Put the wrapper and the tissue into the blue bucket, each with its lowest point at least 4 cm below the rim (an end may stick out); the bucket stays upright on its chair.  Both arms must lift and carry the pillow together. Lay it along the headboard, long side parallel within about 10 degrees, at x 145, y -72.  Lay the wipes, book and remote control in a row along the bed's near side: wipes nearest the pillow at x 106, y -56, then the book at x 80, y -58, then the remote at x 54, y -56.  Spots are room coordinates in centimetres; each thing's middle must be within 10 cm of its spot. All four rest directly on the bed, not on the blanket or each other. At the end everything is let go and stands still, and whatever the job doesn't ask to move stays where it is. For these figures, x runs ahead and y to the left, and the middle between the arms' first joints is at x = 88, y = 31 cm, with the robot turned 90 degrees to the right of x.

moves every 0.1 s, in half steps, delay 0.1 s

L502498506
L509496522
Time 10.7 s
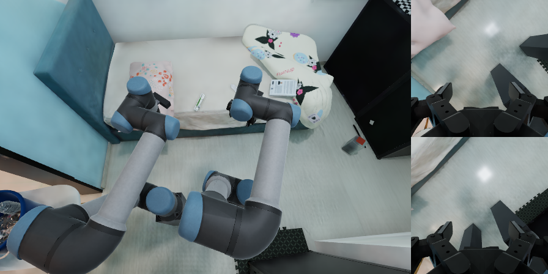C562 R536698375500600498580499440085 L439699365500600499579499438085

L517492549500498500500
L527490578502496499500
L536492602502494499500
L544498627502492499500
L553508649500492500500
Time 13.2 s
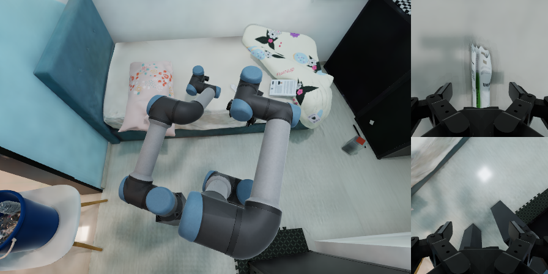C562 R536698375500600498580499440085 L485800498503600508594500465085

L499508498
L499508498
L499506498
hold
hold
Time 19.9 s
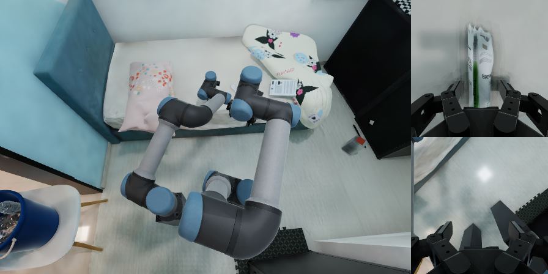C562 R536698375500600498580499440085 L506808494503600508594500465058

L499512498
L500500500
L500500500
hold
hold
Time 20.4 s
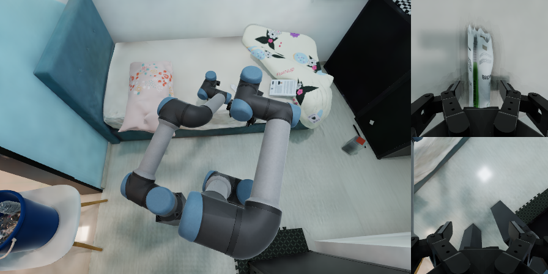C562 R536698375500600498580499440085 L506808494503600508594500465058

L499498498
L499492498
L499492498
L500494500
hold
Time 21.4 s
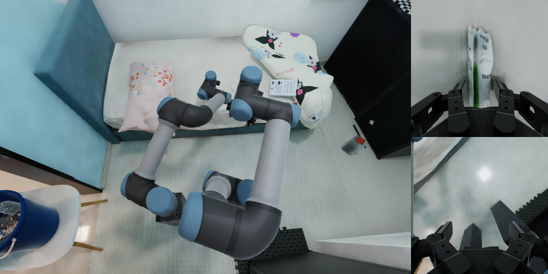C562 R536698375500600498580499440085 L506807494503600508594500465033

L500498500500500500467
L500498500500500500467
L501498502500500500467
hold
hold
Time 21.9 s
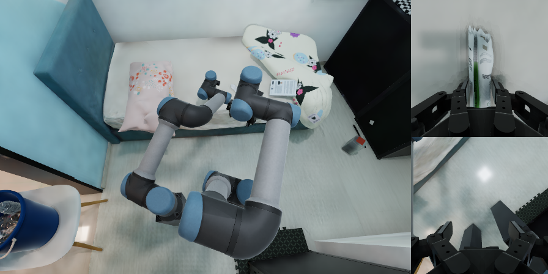C562 R536698375500600498580499440085 L506807494503600508594500465033

hold
hold
L500454500
L500408500
L500418500
L499466498
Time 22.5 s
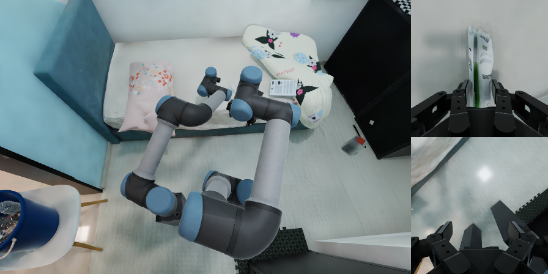C562 R536698375500600498580499440085 L506795494503600508594500465033

hold
hold
hold
hold
L494478491
L490456485
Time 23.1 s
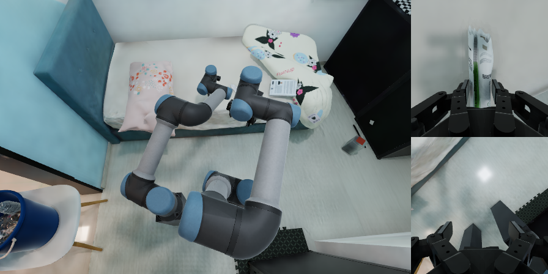C562 R536698375500600498580499440085 L506795494503600508594500465033

L472428468502496499490
L458418461502494499490
L434416447504488500490
L419420444504484500490
L406426436504480500490
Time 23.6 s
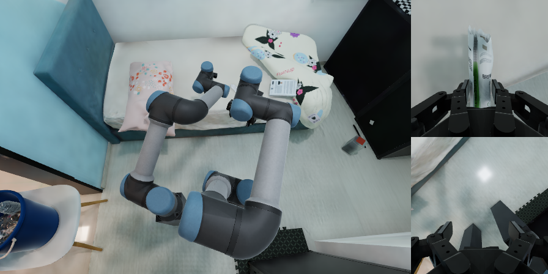C562 R536698375500600498580499440085 L498780485503599510595500469033

L405428439504480500490
L404430437506480500490
L407430438506480500490
L406428436506480500490
L407430438504480500490
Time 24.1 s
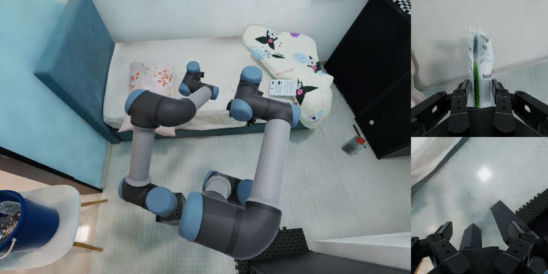C562 R536698375500600498580499440085 L477764471501599514599501484033

L404430437504480500490
L405430439504480500490
L406430436506480500490
L406430436506480500490
L406430436506480500490
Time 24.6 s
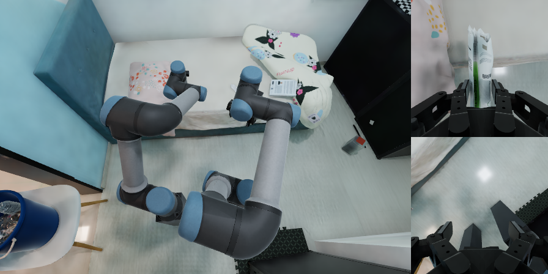C562 R536698375500600498580499440085 L456748457498598518600502500033

L404430437505480502490
L406430436505480502490
L405432434504480500490
L405432434504480500490
L405432434504480500490
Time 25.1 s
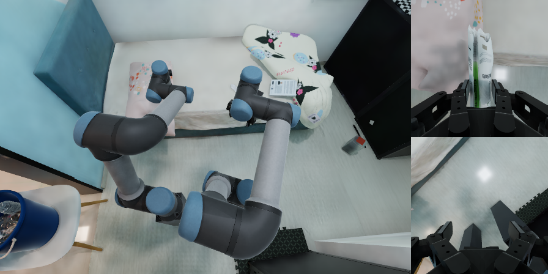C562 R536698375500600498580499440085 L435732442495597522599502515033

L405432434504482500490
L405432434504482500490
L405434434504480500490
L407432434504480500490
L407434434504480500490
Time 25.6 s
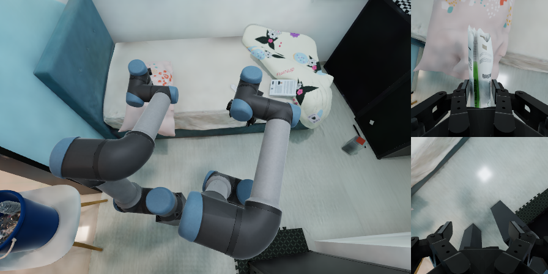C562 R536698375500600498580499440085 L412714426490596525595501531033

L408432431504480500490
L410434430504478500490
L413432427504478499490
L414432424502478499490
L415430422502476499490
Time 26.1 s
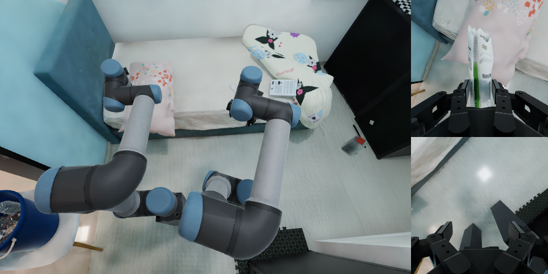C562 R536698375500600498580499440085 L394700412487596526590500545033

L419430420503476501490
L421428420503476501490
L423428419503476501490
L424428416502474499490
L427428415502472499490
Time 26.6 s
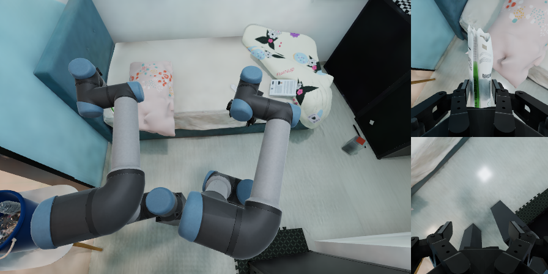C562 R536698375500600498580499440085 L376684394482595524580500560033

L428428412500472500490
L430428411500472500490
L431430409500474500490
L431428409502474499490
L431430409500472500490
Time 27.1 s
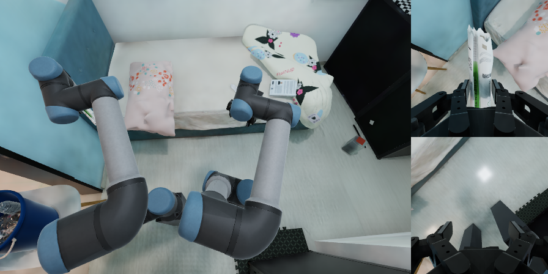C562 R536698375500600498580499440085 L360669373477595520565500576033

L431428409500472500490
L433430408500472500490
L433430408500474500490
L432432411500472500490
L432432411500472500490
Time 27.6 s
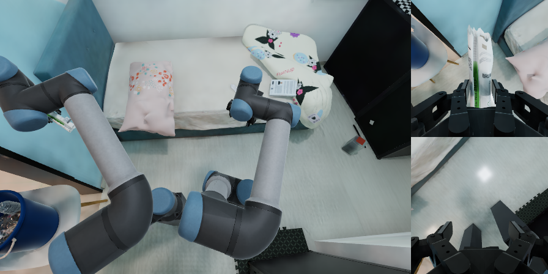C562 R536698375500600498580499440085 L345652352473595515548500588033

L431432409500472500490
L431432409499474498490
L430432410499474498490
L430434410499472498490
L431434409500472500490
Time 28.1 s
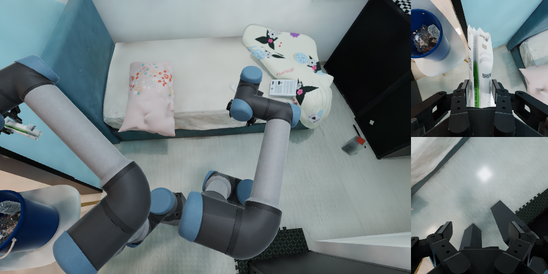C562 R536698375500600498580499440085 L330636332471595509528499596033

L456460442500482500490
L480484476500492500490
L497504503
hold
hold
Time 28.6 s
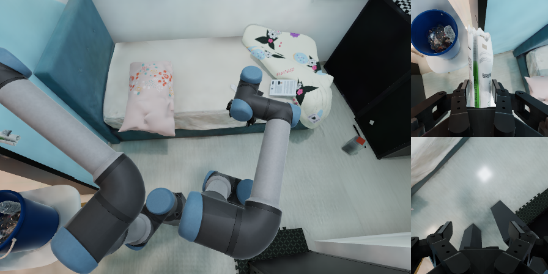C562 R536698375500600498580499440085 L323630322470595506518499598033

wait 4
L487508501
L451530502499498496490
L397566502498494494490
L343610494497490493490
L303654475496488491490
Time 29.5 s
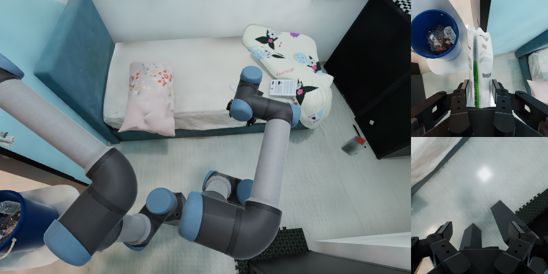C562 R536698375500600498580499440085 L311637323472596504516500599033

L276696445497486488490
L351636456499490492490
L350660431499490492490
L337704399498488490490
L357682406499490492490
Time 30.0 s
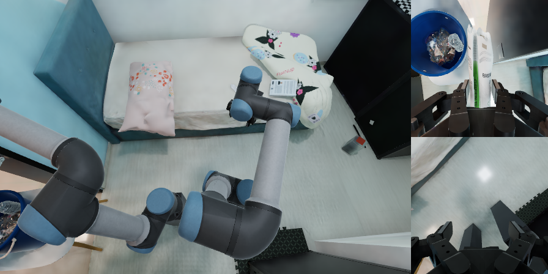C562 R536698375500600498580499440085 L272674312479598500507502600033

L378696387501488491490
L386724360503488490490
L402700373501490491490
L430690373501492493490
L446698364501490493490
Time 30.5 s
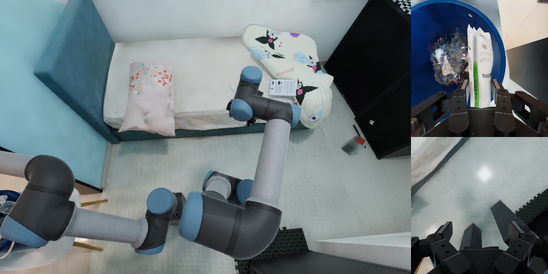C562 R536698375500600498580499440085 L244720285486599498498501600033

L455676380501490493490
L475644400502492495490
L488622415502494495490
L489620414503494497490
L497554460
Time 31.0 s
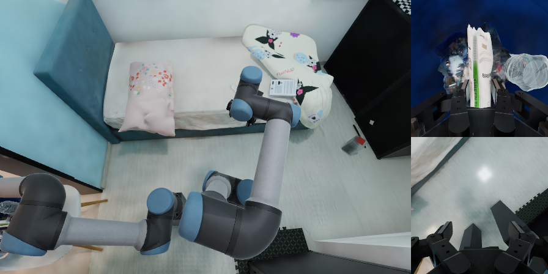C562 R536698375500600498580499440085 L237757261491600499492500600033

L498514490
L501504497
hold
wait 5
L500502500499500498528
L500502500499500498528
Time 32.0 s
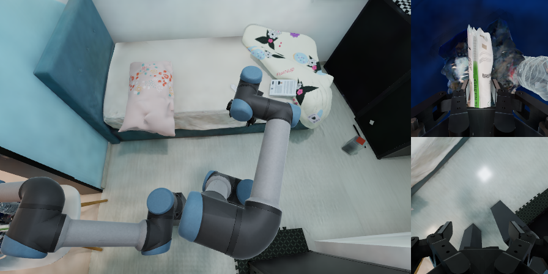C562 R536698375500600498580499440085 L236761258491600499491500600033

L500500500500500500528
L500498500500500500522
L500498500500500500510
L499496498
L500498500
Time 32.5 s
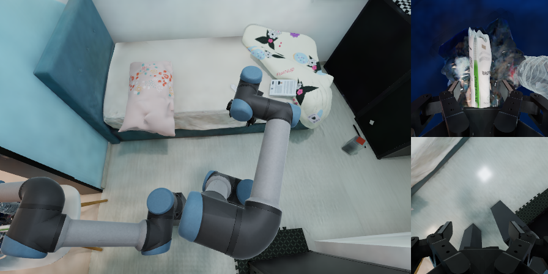C562 R536698375500600498580499440085 L236761258492600499491500600061

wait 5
L500476500
L503454501
L504420500
L507404501
L517386504499502503500
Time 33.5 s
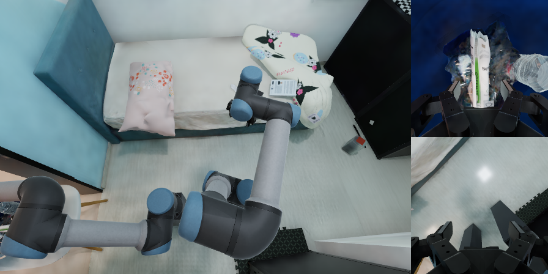C562 R536698375500600498580499440085 L237753257492600499491500600061

L526382507500504504500
L550390517500506511505
L565402524501508513505
L588420532500512517510
L591424535501514519505
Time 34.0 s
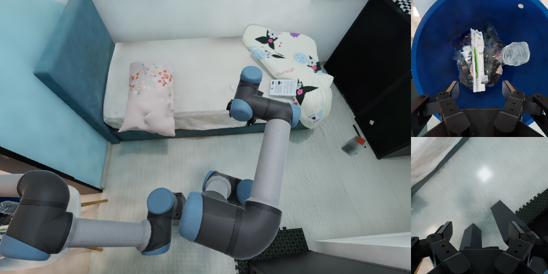C562 R536698375500600498580499440085 L247729260486599500495500600066

L597432537501516519510
L595432538501516519505
L595434540500518517510
L597434543500520515506
L593432549500524511509
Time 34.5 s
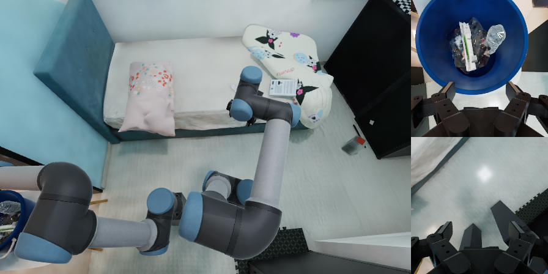C562 R536698375500600498580499440085 L269713268472596502507500600079

L592434552499528507500
L589434555499534503500
L588436558496538500500
L580440561496540495500
L574444561495540493500
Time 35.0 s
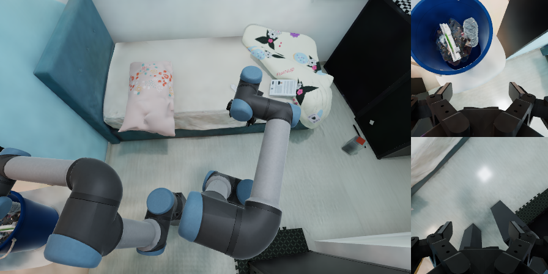C562 R536698375500600498580499440085 L291697280470595508534502594085

L567448560496540491500
L564448558494540491500
L562448559494540490500
L562448559494540490500
L562446559494540490500
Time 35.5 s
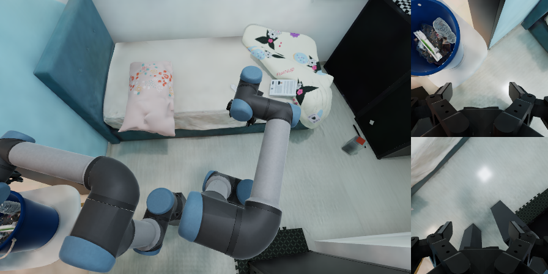C562 R536698375500600498580499440085 L304686292480597511559502581085

L562446559494540491500
L562446557494540491500
L562448557496540491500
L539466538497524493500
L516484519499510496500
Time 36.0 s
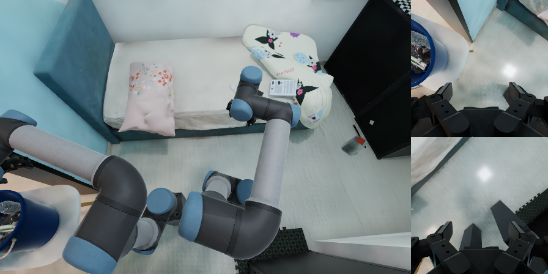C562 R536698375500600498580499440085 L318675304491599511581500559085

L499498503
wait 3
R502498506
R504494522500496500500
R510490548503490501500
R518486577503484503500
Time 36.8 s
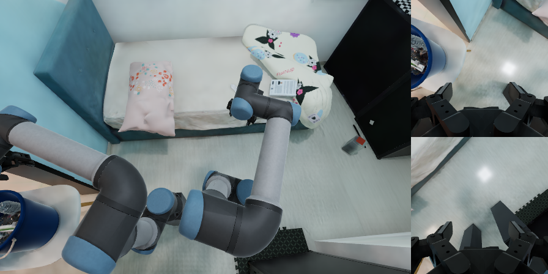C562 R537698377500600498581499441085 L319674305493599511582500557085

R526486604505480502500
R531488627505476502500
R536494649508472503500
R539502669508468503500
R542516688508466503500
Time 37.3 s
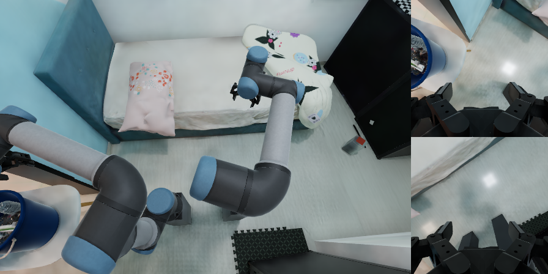C562 R544695408497600503591504459085 L319674305493599511582500557085

R548534701508464503500
R548556711510460504500
R549576715512458502500
R550598717512458502500
R548620711512458502500
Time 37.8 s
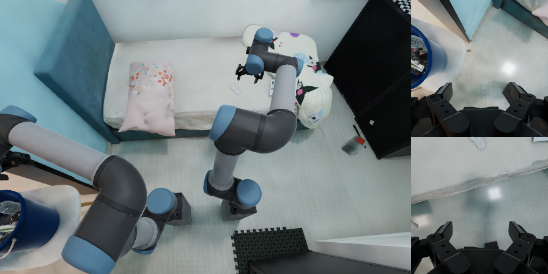C562 R554706450494599508599507485085 L319674305493599511582500557085

R543640705512456502500
R540658693513456499500
R536672677513458499500
R530684656513460499500
R522688637511462500500
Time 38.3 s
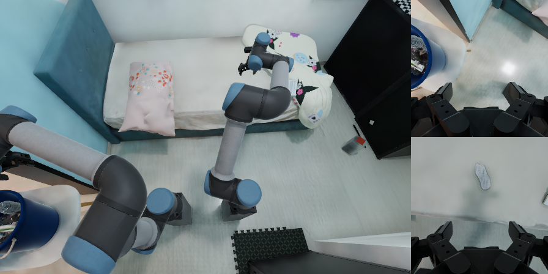C562 R564740494490598515598507519085 L319674305493599511582500557085

R517690618510462498500
R511684599510466498500
R507674577510468498500
R502658559510472498500
R498638544508476499500
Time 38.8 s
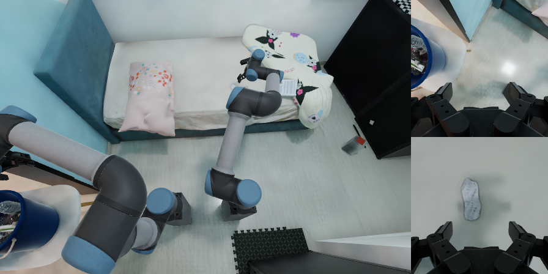C562 R568780518486597520589503546085 L319674305493599511582500557085

R497614531506482500500
R497586520504486499500
R496554510504490499500
R497526503
R496510500
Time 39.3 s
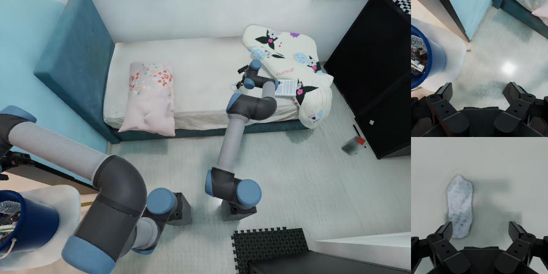C562 R568800524485596523583500556085 L319674305493599511582500557085

R497506499
R497506499
R497506499
R497506499
hold
hold
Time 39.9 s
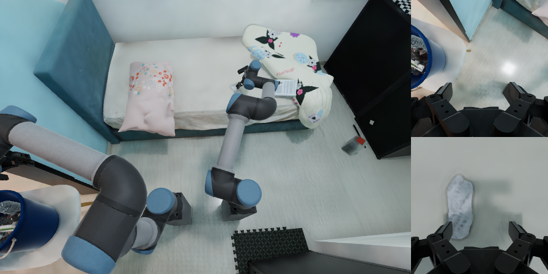C562 R568801524485596523583500556085 L319674305493599511582500557085

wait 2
R482500492498504501500
R451500474498510501500
R437498465500512500500
R459492478502508499500
R487490494
